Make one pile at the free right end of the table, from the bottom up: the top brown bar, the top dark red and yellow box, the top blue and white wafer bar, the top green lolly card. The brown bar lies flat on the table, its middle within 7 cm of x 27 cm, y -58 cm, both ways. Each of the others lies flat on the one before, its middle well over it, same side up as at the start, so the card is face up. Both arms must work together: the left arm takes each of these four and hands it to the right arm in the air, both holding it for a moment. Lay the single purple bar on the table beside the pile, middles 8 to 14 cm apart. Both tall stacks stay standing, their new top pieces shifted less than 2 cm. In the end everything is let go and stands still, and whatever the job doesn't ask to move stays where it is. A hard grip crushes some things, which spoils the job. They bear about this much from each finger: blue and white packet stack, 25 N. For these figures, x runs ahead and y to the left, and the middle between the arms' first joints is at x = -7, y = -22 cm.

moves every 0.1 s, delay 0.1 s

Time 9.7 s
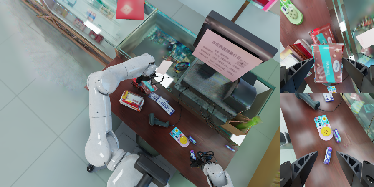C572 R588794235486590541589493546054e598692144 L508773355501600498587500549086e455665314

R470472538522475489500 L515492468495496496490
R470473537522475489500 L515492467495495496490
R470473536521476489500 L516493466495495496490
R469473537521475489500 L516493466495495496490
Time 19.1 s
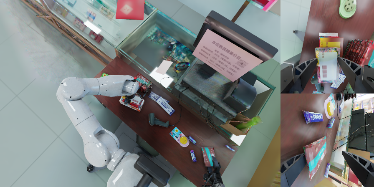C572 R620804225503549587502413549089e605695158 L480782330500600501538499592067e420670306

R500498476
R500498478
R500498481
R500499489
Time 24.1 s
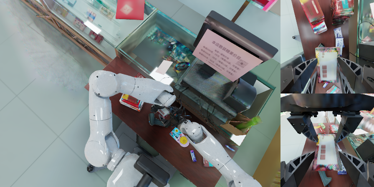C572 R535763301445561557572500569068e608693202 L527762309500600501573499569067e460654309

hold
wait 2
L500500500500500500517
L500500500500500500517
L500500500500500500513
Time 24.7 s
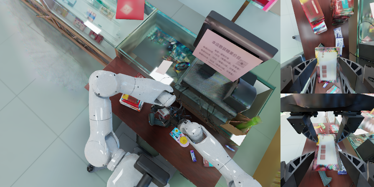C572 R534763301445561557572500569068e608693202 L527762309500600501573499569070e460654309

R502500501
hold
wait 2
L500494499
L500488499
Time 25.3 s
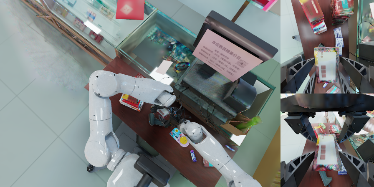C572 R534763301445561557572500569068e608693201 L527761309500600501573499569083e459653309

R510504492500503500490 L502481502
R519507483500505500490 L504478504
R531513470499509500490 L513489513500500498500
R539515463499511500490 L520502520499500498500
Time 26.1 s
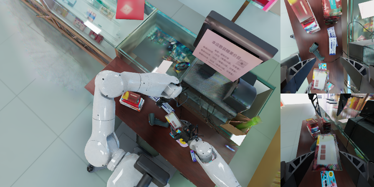C572 R555770282458561567585499553068e609693175 L537758317503600499573499569083e466654309

R544518457499513500490 L512535505498500499493
R544517457499513500490 L510537503
R543517456499513501490 L508538499498499500500
R545517457500514500490 L508538499
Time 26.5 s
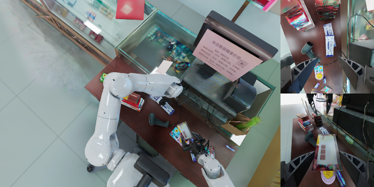C572 R573777265470561573593500537068e603692153 L542771321504600497572499569072e473663311

R546519457499514500490 L507538498
R545519457499513500490 L507538498498500499500
R545518457499513500490 L507538498
R545519456499513500490 L506538499
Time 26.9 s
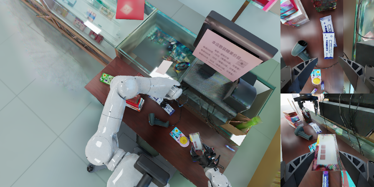C572 R593784247486561578598500517068e594690139 L547787321506600495571499570072e480675312

R544523458499512500490 L505538498
R543528459499510500490 L503538498499500500500
R539535465499506500490 L500533498
R535541470498503500490 L498529498
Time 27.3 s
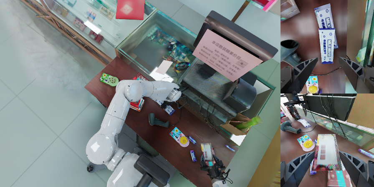C572 R611793231498561580600500502068e592690137 L549802321507600494571499570072e485685311

R524535479 L499521499
R516527484 L499516499
R507514493 L499508500
R501506497 L499503500
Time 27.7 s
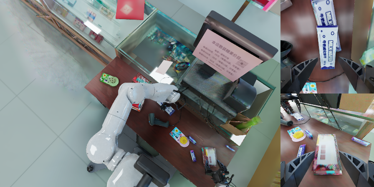C572 R621805223500562579600500500068e599693145 L549809321506600494571500570072e487691310

hold
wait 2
R500508500 L500508499501500501500
R500515500 L502516497502500502500
R500518500 L501519496
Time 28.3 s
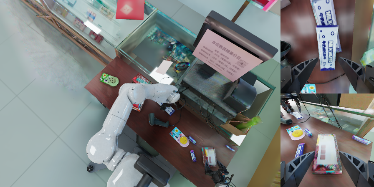C572 R621808223500562579600500500068e600694148 L549811321506600495571500570072e487692310

R500518500 L500519497
R501511500500500499517 L499511499500500500493
R500504499500500499517 L499504499500500500493
R500501499500500500513 L500501500500500500486
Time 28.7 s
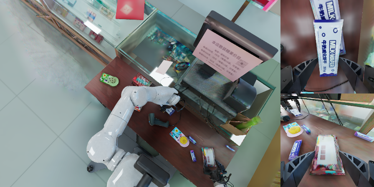C572 R621813223500562579600500500076e603697154 L549817320505600496571500570068e490696308

L499500500500500500486
L499500500500500500486
L499500500500500500488
L500500500500500500489
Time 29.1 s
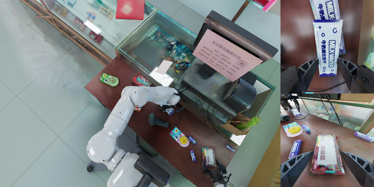C572 R621813223500562579600500500083e603697154 L549817320505600496571500570056e490696308

L500500500500500500493
L500500500500500500493
L500500500500500500493
hold
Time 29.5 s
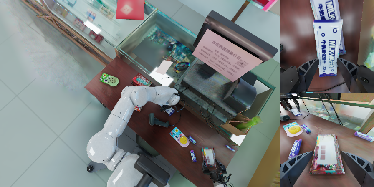C572 R621813223500562579600500500083e602697153 L549817320505600496571500570056e490696308

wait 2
R500487499 L500495500
R500474497 L500489500
R499461501501500499493 L500482501
R496456504501499499493 L501479501
R482459520502495500495 L501478500
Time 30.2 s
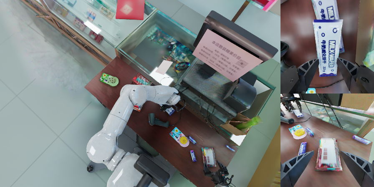C572 R619803221498563577600500502079e597692143 L549812320504600496571500570056e488693309

R469464533502491500500 L500478498
R459468541502488500500 L498475495499500499490
R459470542502488499500 L496472493
R457471542502488500500 L494468492499500497490
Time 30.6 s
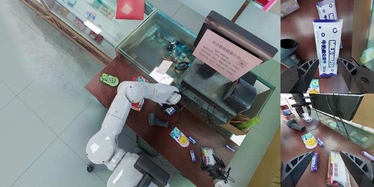C572 R606790233488563577599500515076e592690137 L548804318505600495571500570055e485686311

R457471542501488500500 L494466490499500496490
R457472542501488499500 L493465490499500497490
R457472542502487499500 L493465489498501497490
R456472542501487500500 L493465489499501497490
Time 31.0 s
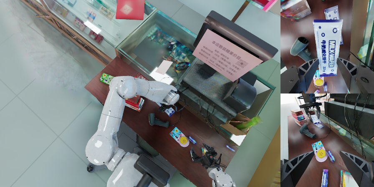C572 R589780249475562574595501532076e595691141 L544791313508599493572499569055e476676313

R456472542501487500500 L492466489499500498490
R456471542502487499500 L492466488499500497490
R457472541501488499500 L490466488
R456472541501487500500 L490468488499500497490
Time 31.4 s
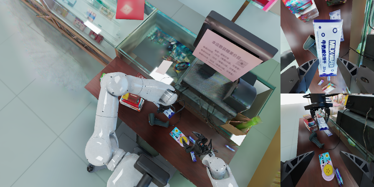C572 R571770266462562568588501548076e603691153 L540778308511599491572498569055e467667314

R456472541501487499500 L490469487499501497490
R458474540501488499500 L491473489
R459474539501488499500 L493476491499500498490
R469480531501490499500 L495482493
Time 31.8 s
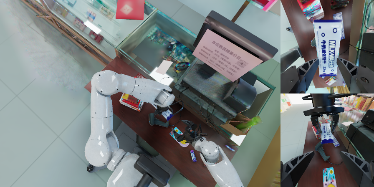C572 R553760281450562561578501562076e609690172 L536767303513599490573497569055e459661313

R478484523502493499500 L496487496
R490493511501497499500 L499493497
R497496504 L500497499
R502499502
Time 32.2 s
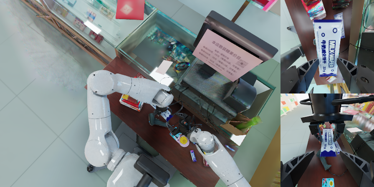C572 R545755288446562557573500569076e610689183 L534763301514598489572497569055e455659312

R502499502
R501499501
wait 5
R496505506
R491510512
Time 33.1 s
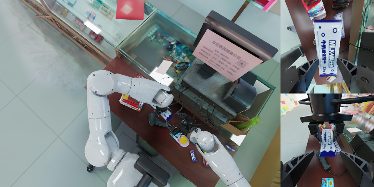C572 R545755289446562558573499569076e610689185 L534763301514598489572497569055e455659312

R487513514
R486514515
R487513513
R488512511
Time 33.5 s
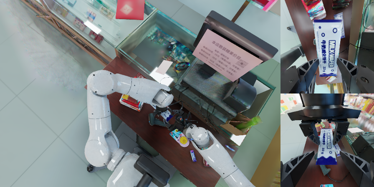C572 R542759294447562558573499568076e610691191 L534763301514598489572497569055e455659312

R493507506500499501493
R497503502500499501493
R500501500500500500486
R499501499500500500486
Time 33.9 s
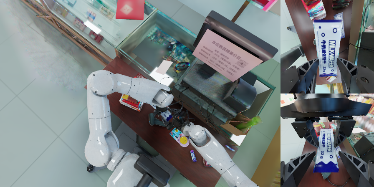C572 R539762297446561557573499569067e609693196 L534763301514598489572497569055e455659312

R499501499500500500486
R500501499500500500487
R500501500500500500489
R500501500500500500490
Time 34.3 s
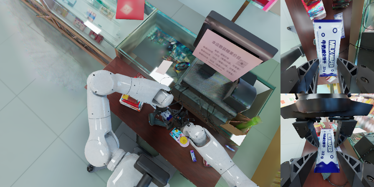C572 R538762297446561557572499569056e609693196 L534763301514598489572497569055e455659312

R500501500500500500493
hold
hold
hold
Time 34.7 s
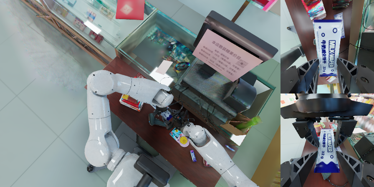C572 R538762297446561558572499569056e609693196 L534763301514598490572497569055e455659312

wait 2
L501500500500501500521
L501500500500501500521
L500500501500500500514
hold
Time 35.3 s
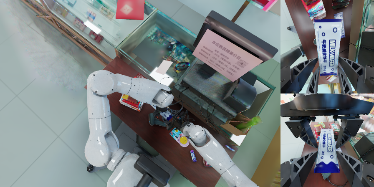C572 R539762297446561557572499569056e609693196 L534763301514598489573497568074e455659312

hold
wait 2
L497487502
L495474504
R507501493500502500490 L481478516502497500515
